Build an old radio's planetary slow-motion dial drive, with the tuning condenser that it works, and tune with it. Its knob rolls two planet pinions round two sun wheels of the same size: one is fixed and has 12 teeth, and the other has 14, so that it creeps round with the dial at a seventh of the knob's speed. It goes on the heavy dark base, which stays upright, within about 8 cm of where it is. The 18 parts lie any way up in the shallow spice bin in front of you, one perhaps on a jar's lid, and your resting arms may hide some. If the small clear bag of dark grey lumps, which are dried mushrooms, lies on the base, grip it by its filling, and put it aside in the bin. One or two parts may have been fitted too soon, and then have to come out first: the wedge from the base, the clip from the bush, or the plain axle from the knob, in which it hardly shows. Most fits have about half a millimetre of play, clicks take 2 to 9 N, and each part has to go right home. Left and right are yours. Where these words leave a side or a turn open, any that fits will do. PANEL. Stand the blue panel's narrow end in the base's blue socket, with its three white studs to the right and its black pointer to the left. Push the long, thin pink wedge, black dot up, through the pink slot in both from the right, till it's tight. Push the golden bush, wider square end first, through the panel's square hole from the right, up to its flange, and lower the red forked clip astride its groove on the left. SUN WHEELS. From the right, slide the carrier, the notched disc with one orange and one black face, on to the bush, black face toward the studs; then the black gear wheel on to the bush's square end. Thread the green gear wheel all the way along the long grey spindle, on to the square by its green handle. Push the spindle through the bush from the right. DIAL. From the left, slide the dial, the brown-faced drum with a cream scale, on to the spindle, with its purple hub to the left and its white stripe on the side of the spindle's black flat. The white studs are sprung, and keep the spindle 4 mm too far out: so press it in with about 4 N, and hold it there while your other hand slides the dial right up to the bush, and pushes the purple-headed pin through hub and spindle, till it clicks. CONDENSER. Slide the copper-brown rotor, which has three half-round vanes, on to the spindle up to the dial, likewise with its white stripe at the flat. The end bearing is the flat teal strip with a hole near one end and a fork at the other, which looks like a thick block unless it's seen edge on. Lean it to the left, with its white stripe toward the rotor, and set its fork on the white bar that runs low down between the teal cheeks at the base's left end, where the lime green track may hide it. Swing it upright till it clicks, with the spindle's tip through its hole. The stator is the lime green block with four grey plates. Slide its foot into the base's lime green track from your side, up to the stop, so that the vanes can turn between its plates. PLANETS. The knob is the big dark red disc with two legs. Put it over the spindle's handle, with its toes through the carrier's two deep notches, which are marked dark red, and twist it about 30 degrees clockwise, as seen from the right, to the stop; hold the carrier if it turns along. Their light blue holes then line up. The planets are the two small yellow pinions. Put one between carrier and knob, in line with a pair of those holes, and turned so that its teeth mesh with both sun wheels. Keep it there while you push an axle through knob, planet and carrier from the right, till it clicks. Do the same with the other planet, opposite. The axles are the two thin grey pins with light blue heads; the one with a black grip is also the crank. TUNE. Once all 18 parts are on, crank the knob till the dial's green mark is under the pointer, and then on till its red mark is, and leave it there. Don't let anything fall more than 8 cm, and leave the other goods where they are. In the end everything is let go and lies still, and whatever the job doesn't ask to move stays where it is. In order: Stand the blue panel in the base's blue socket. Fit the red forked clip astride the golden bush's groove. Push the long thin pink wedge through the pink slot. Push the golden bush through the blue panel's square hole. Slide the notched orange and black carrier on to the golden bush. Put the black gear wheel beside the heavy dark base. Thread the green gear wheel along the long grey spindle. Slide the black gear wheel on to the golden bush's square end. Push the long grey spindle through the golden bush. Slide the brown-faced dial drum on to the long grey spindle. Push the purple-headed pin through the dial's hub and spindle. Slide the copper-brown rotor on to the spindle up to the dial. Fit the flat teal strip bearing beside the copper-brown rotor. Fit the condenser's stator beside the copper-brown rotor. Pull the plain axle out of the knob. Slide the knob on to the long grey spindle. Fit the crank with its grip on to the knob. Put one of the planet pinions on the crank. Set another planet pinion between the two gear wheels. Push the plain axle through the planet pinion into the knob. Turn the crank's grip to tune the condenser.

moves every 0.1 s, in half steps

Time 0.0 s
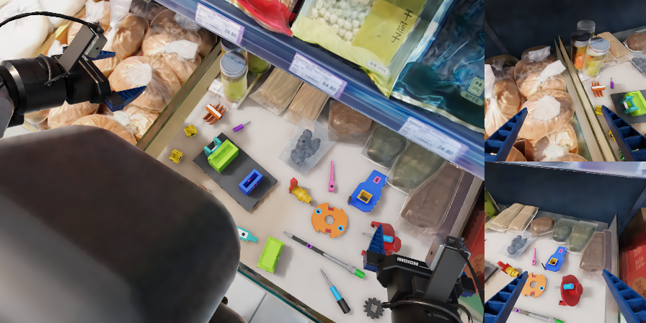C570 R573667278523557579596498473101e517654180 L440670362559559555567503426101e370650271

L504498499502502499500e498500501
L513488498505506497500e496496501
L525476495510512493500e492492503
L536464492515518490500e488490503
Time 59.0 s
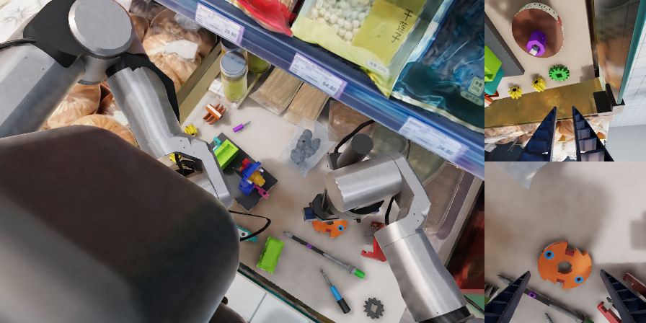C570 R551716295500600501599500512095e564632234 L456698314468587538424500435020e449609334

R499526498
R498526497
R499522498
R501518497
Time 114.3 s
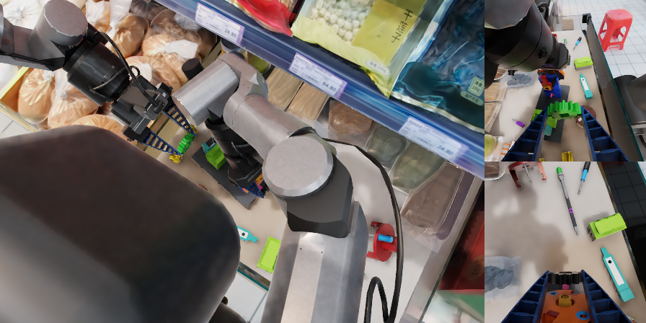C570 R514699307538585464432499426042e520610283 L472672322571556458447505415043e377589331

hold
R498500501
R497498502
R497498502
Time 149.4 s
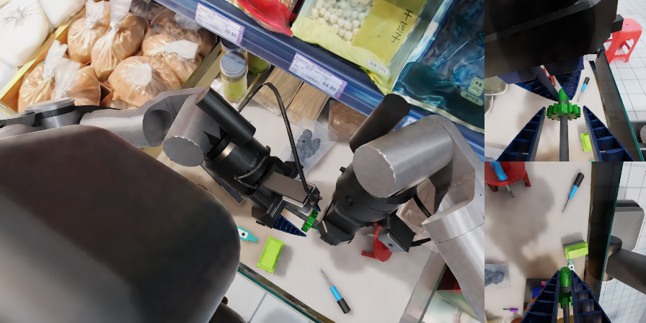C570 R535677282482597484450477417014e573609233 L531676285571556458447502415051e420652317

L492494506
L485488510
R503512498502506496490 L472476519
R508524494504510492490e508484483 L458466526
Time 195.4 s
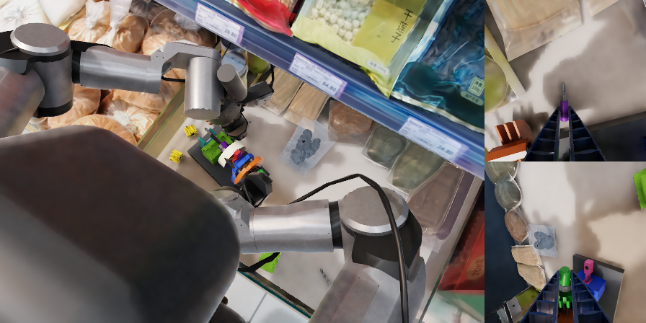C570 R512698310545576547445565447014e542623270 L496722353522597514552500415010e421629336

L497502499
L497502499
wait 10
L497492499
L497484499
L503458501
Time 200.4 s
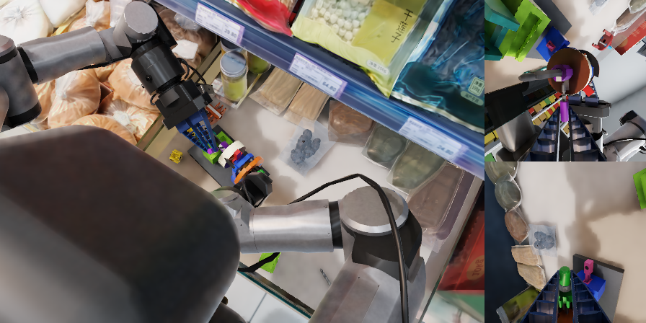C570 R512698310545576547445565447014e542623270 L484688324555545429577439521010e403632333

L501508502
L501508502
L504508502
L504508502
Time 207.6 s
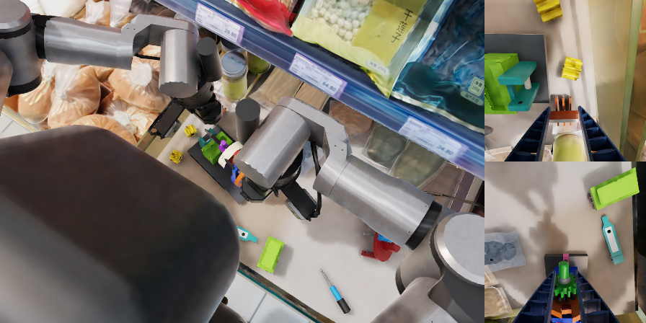C570 R511693308501600504429503430026e558611261 L477712357506600507427500568038e412619340

R477462484503490501500
R455486470502478503500e499512498
R436524452499470506500e492538498
R425550447500466507500
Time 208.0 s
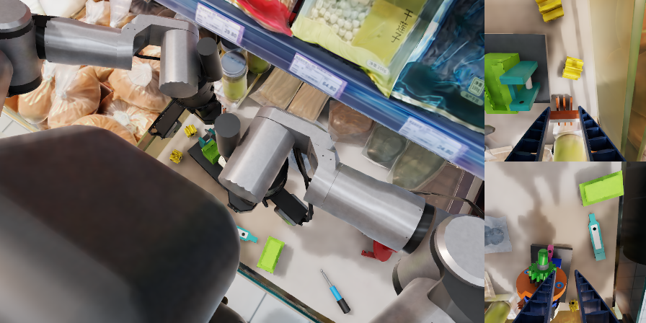C570 R501693302498600506441503419026e557613261 L477712357506600507427500568038e412619340

R421564440498464508512
R425566442497466507512
R444578456498476504506
R460586469498484504500e472566488
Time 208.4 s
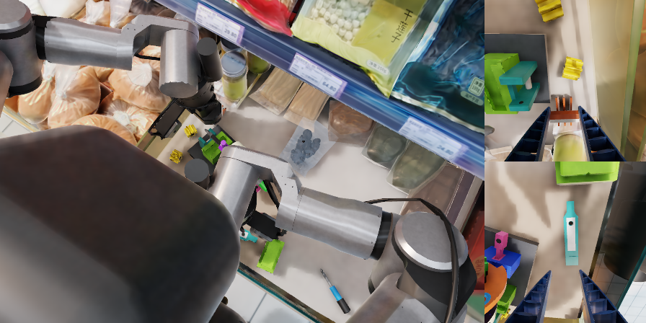C570 R489705294493600506458502409037e553622262 L477712357506600507427500568038e412619340

R482566481498492501500e481552486
R489540488
R498518497
R501506497 Le499510496
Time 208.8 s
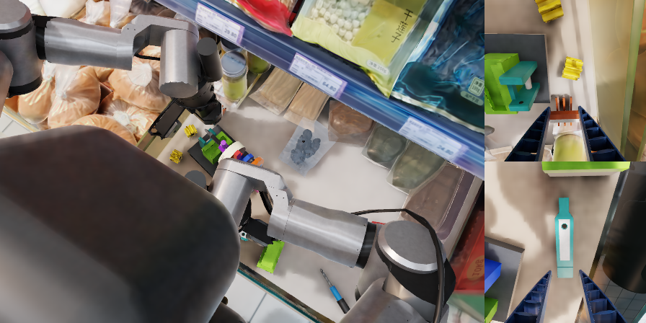C570 R486715292492600505461501408037e550629260 L477712357506600507427499569038e412619340

Le499510496
hold
hold
hold
R498512501498502501500 L501510502
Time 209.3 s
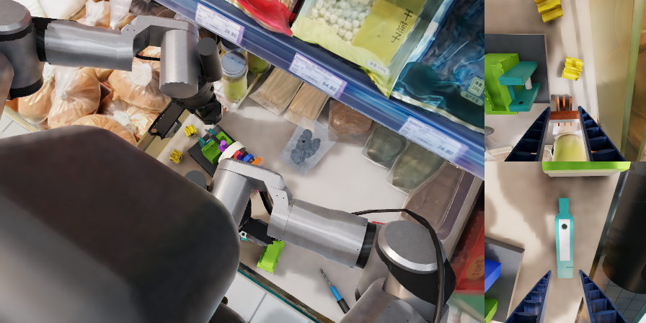C570 R486715292492600505461501408037e550629260 L477712357506600507427500569038e412621339

R497522502 L501520502
R497526499 L500526500
R497524499 L500526500
R497520499 L500520500
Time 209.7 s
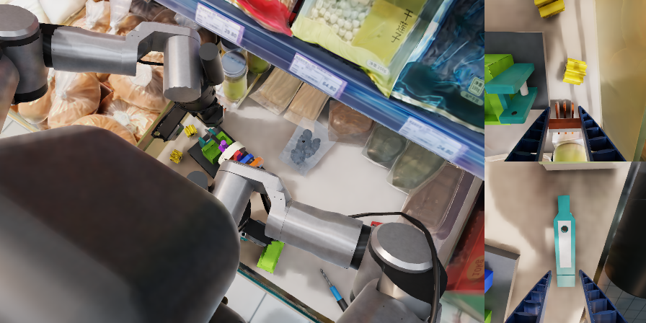C570 R486719292492600504460501408037e549631260 L478716357506600507427500568038e413623339

R497518499 L498516501
R499510498497500499463 L498510501500500500463
R499504498497500499463 L498506501500500500463
R500500500500500500477 L498502501500500500477
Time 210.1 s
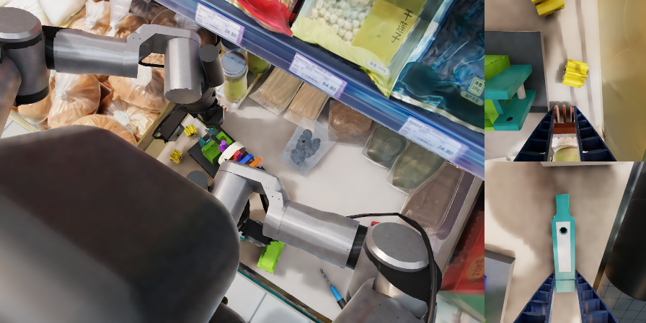C570 R485721292492600503460500408024e548632260 L478718357506600507427500568024e413624338

R500500500500500500477 L497502499501500502477
R500500500500500500477 L497502499501500502477
hold
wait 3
R500490500 L496492498
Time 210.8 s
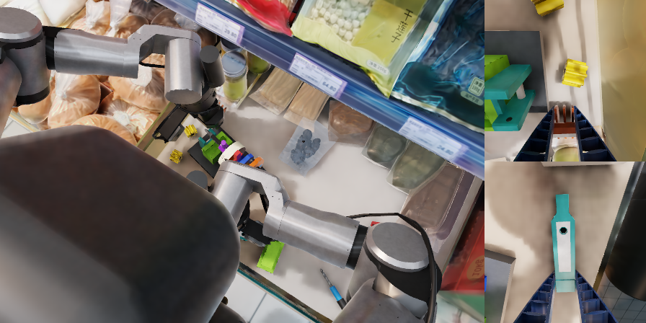C570 R485721292492600503460500408024e548632260 L478718357506600507427499569024e413624338

R501480502 L496482498
R506450508504490499490 L496452498
R508426512508480497490 L497424495
R510400518515458497490 L494420470509502477490
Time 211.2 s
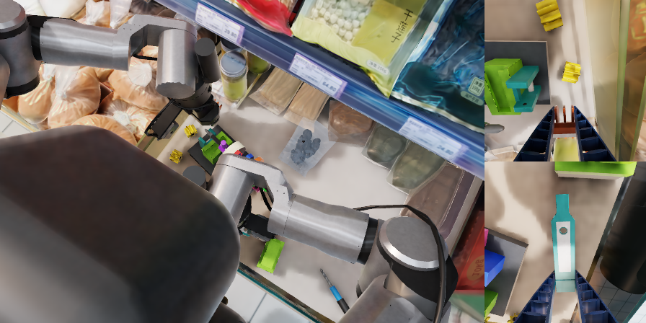C570 R486713293492600504467501406024e550627261 L475710355505600507427499568024e410619340

R512382518522438497490e536438502 L489428445515502458490e374486479
R516386520525432495490e537438494 L461458442507506488490e420504479
R514400517524430496490 L450478454499506520490
R515422519524430496490 L483492475500504514490
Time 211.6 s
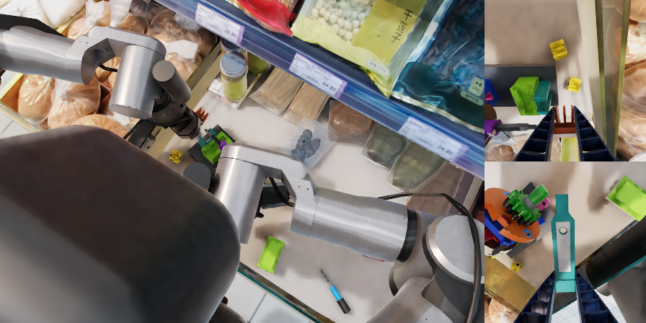C570 R489689296489598517524519405024e558613260 L468700344512599512429500571024e395618337

R515440519525432495490 L510508486
R515458514524432496490 L509508496e500530490
R516468513524432496490e532484461 Le494530487
R519480514523432494490e530494458 L504498502
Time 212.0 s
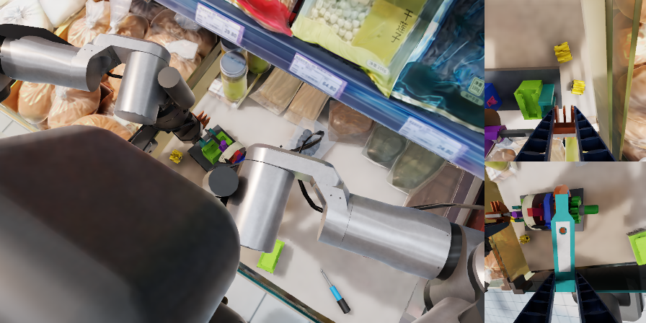C570 R492681299481595526570532436024e565605254 L469702343511599512430499571024e396622336

R512490511522432497490 L504496502
R515494512522434497490 L504496502
R518500509521434495490 L504496502e496520491
R518502512521434495490 L504496502e494524487
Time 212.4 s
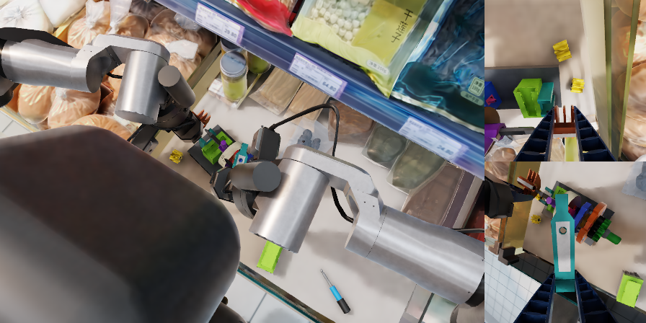C570 R494679301468591528592536488024e569603247 L469701343511599512430499571024e396624335

R518500512521436495490
R519500514521436495490e509506477
R519500514521434495490e506512484
R516498513521434495490 Le495524486
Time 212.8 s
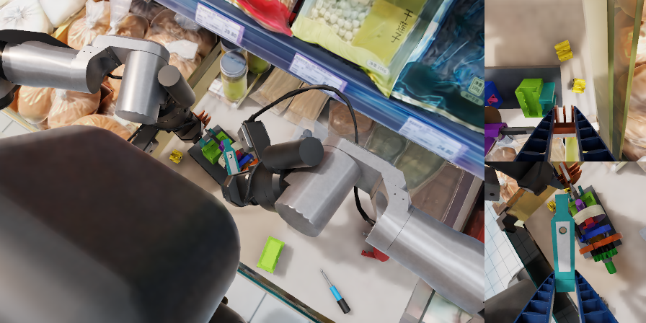C570 R497679303458588523585530543024e571603243 L470701343512599512430499571024e396625335

R517496515521434495490 Le494528485
R516496516519436496490
R516496516519440496490
R511498512515458497490e496520505
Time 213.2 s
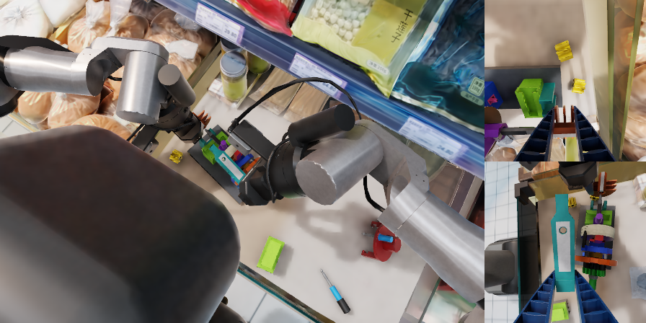C570 R500679305452586514558519579024e571604244 L470701343512599512430500571024e396628334

R507498507509476499490e497520502 Le495524486
R499498503503488501490 Le497522488
hold
hold
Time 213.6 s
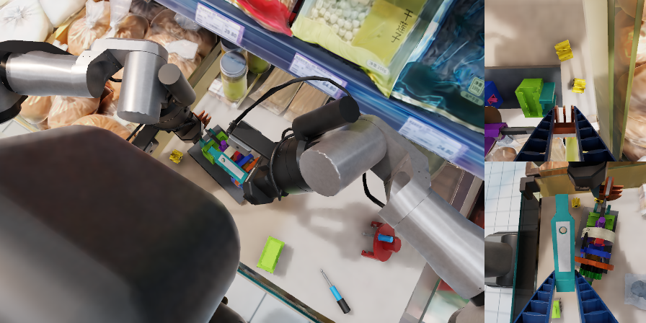C570 R501679306451586512550516585024e570606244 L470701343512599512430500571024e396630332

hold
hold
hold
hold
hold
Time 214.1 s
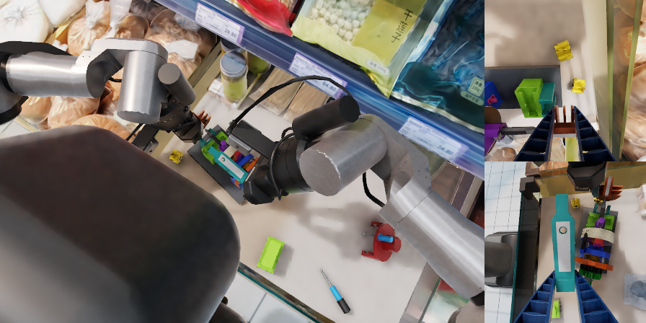C570 R501678306451586512550516585024e570606244 L470701343512599512430500571024e396630332

hold
L501500497
L503498493498500501490
L507498488
L511498488
L511500488e514520493
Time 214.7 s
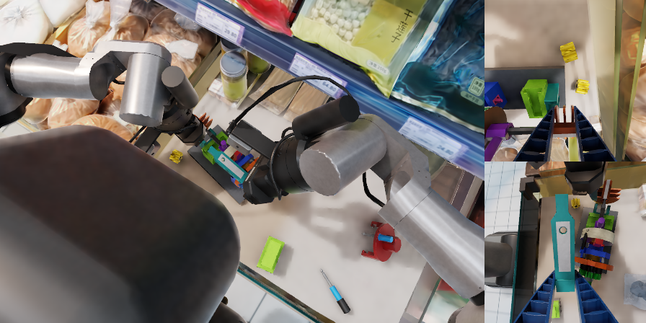C570 R501678306451586512550516585024e570606244 L471701341511599511430500571024e398632332

L510500490e513522491
L511500488
L512500489
L512500489
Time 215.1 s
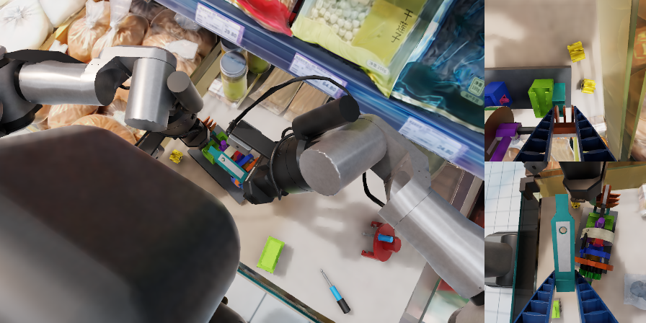C570 R501678306451586512550516585024e570606244 L473701339511599511430500571024e400635331

L510500490
L505500494
hold
hold
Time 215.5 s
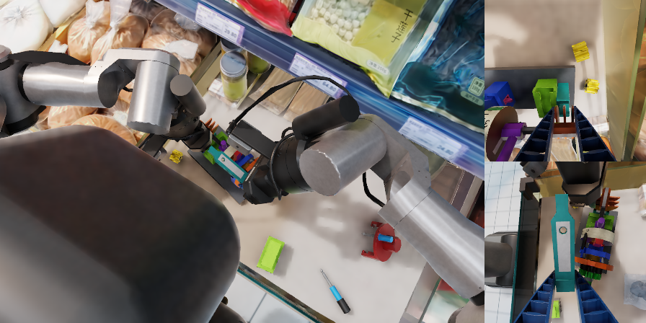C570 R501678306451586512550516585024e570606244 L474701338511599511430500571024e401635331

hold
L507500493
L514500485
L520500479
L521500478
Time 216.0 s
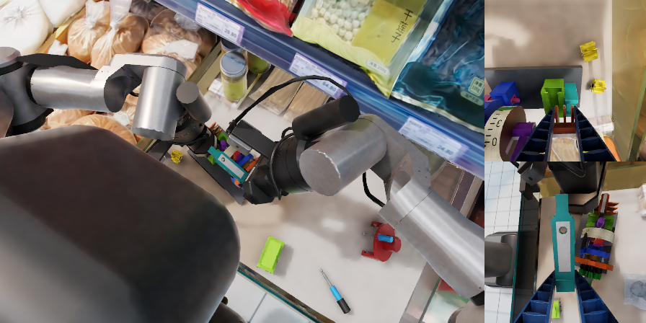C570 R501678306451586512550516585024e570606244 L477701335511599511429500571024e404637330

L519500482
L516500484e518520490
L510500490e514518488
L507500493
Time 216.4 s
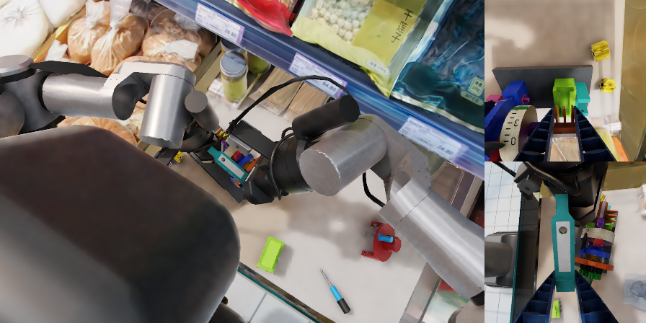C570 R501678306451586512550516585024e570606244 L480701332511599512430500571024e408639329

hold
hold
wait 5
L500500500500500500514
L500500500500500500509
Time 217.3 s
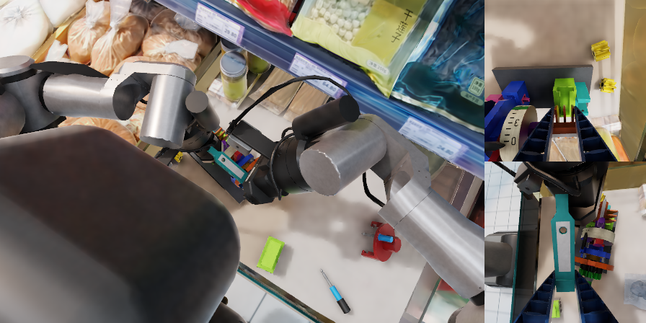C570 R501679306451586512550516585024e570606244 L480701332511599512430499571026e408639329

L500500500500500500506
hold
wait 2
R511502495 L497490499
R519506489 L494482499
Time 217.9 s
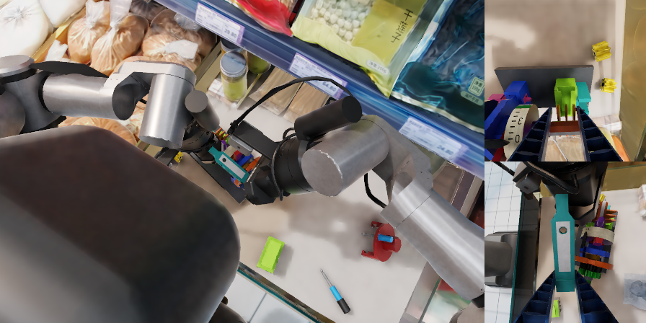C570 R501678306451586512549516586024e570606244 L480700332511599511430500571033e408639329

R531510479 L490452500500502500500
R537510470 L483426500500504500500
R535510474 L507412488498534487500
R527508479 L524410474497560478500
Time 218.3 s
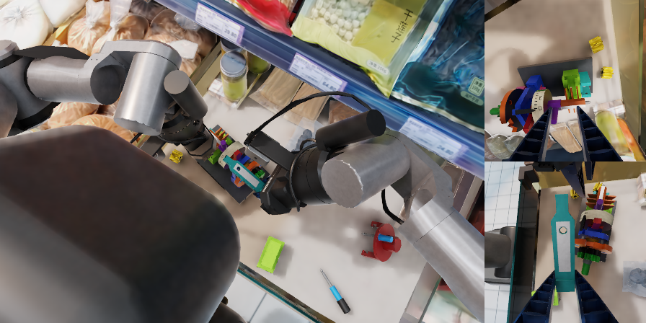C570 R509680301451586513549516585024e573606237 L480685328519598505445506583033e405633333

R513506487 L529416471496564476504
R505504494 L532424469496566476500e473448521
R501502494 L532434469496564476500e478454517
R501502494 L530442473496564476500
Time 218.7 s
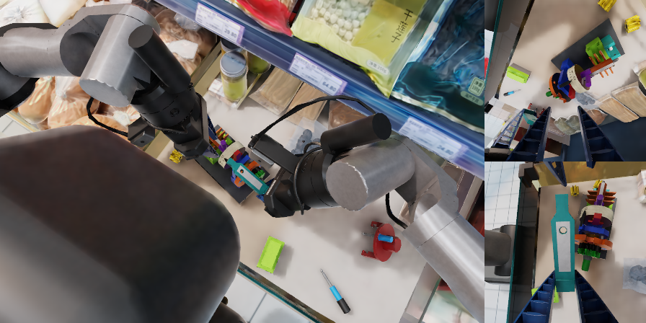C570 R510680301451586513550516585024e573605236 L487671320534594489489515598036e400625336

R502502496 L530452470493564476500
R502500496 L530460470494564477500
R501500497 L536488464495556482500
L541510460494546485500
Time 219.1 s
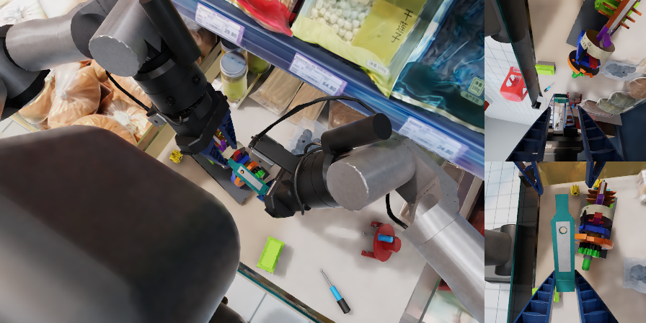C570 R510680300451586512550516585024e573605236 L495664312539586466542517589036e404626336

L527524469495524493500
L514526485
L505518497
L498508501
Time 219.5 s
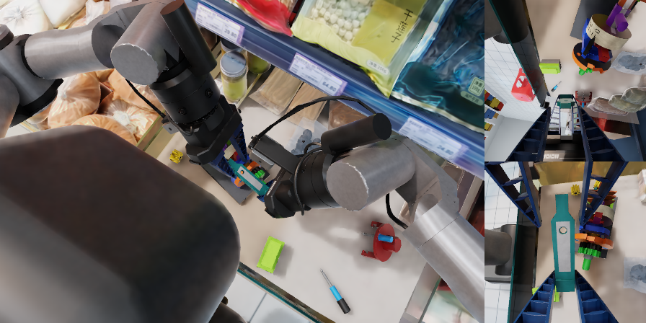C570 R510681300451586512550516585024e573605236 L498668308538584462548517586036e408629336

L498502504
L497502502
L497502502
L497502502
L498502504
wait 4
L503510498
L508518494
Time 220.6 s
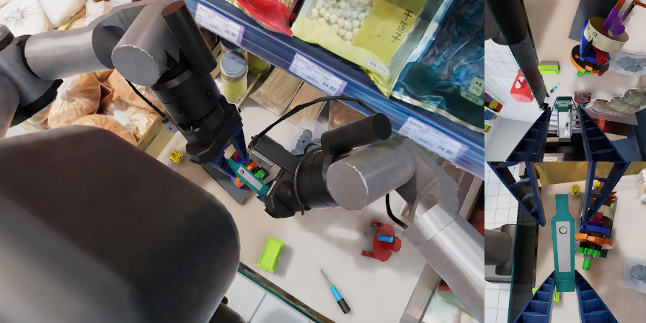C570 R510681300451586512550516585024e573605236 L498669309538585463548517586036e408630335

L511522488499502498500
L509520489
L508518490
L508514490
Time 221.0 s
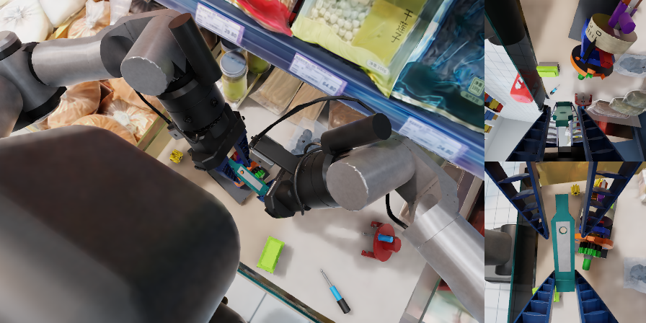C570 R510681300451586512550516585024e573605236 L500673307538585462548517586036e409632334

L504508492500500500464
L502502496500500500464
L502498499500500500478
L502500499499500498478
L502500499499500498478
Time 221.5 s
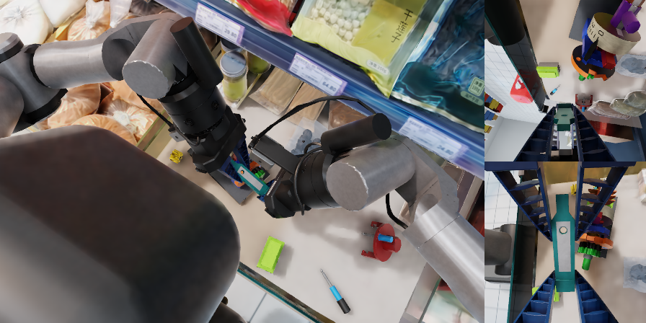C570 R510681300451586512550516585024e573605236 L500674307538585462548517586024e409632334

hold
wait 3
R500500500500500500514
R500500500500500500512
R500500500500500500509
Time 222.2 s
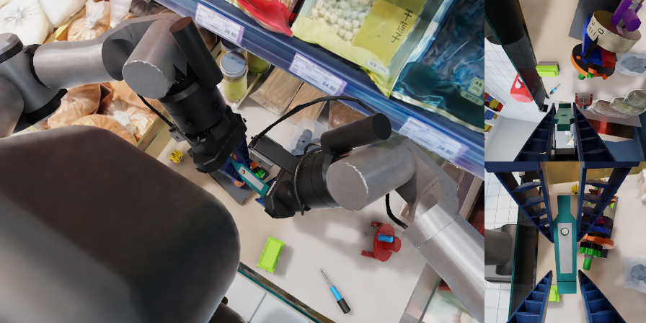C570 R510681300451586512550516585035e573605236 L500674306539584462548516586024e409632334

hold
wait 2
R506492498
R511484498
R523474491499508498517
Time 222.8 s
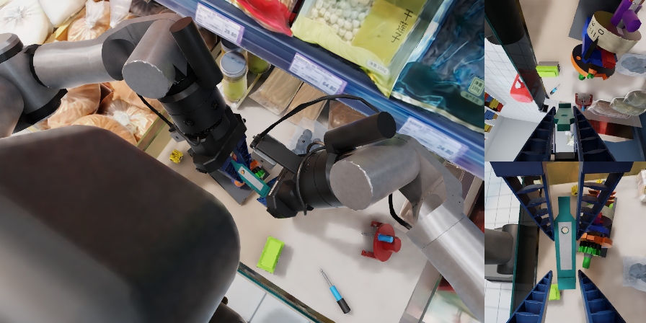C570 R511678300451586512550517585039e574604234 L500674306538584462548517586024e409632334

R530468484495516496517
R527504469488540489508 L498484501
R517542462480560485500 L497470502501500502490
R510558447475560485500 L474474540513508508490
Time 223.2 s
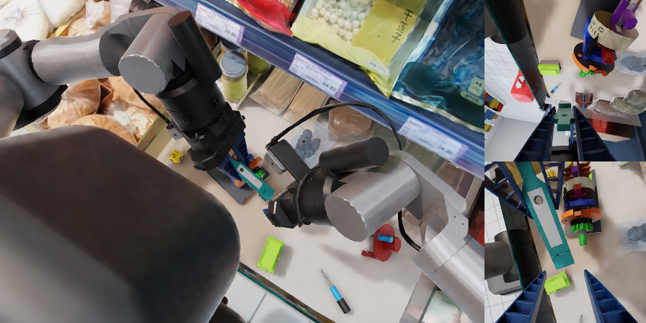C570 R516681294464592517578520560051e575601230 L498671308536585463549516585024e409630335

R509558450478560486500 L450486573522514514490
R509558450478562486500e496536501 L439494592526514516490
R507560447475562485500e492550510 L438498593525516519490
R502560450477562487500 L436500594525516519490
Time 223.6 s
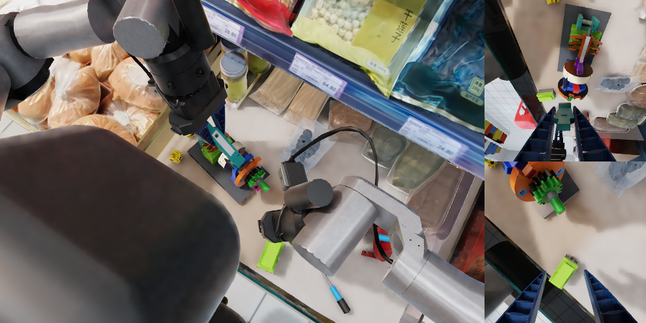C570 R519693284483597515598515512051e574607231 L485670326521595475559508581024e407620339

R505560451475560485500 L435502593525516519490
R507560449475558485500 L435516593525514519490e479446512
R507558454478558486500 L435526590527514518490e477450509
R505542465484542491500 L438548583524514518490
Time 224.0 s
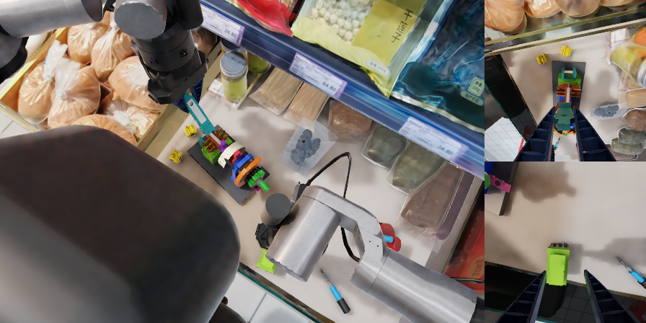C570 R520705275497600504595504468051e571616235 L472674345506600492567502574024e403612341

R503528476489524495500e488534501 L447566575520512515490
R504514488495512496500e493522497 L471580539513506513490
R499506496 L494584509507504507490
L506558491e511516498
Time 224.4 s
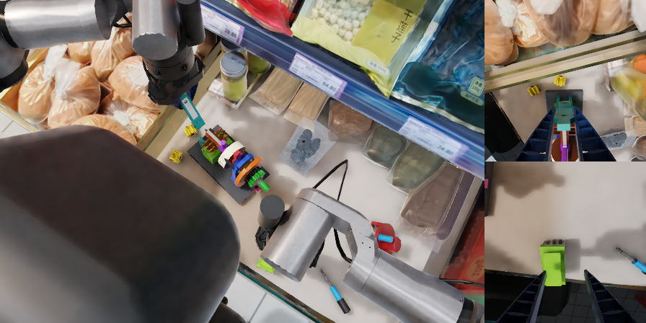C570 R521707273499600501592501460051e570620235 L467688353499600501571500570024e403616340

L503530491e507502500
L503510498
L503504501
hold
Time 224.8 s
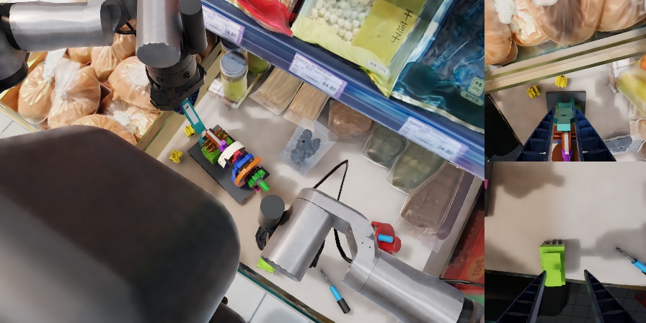C570 R521707273499600501592501460051e570620235 L468692351498600501571501570024e404616340

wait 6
L502502499501498502490
L503506498501496502490
L504508495
L502508496
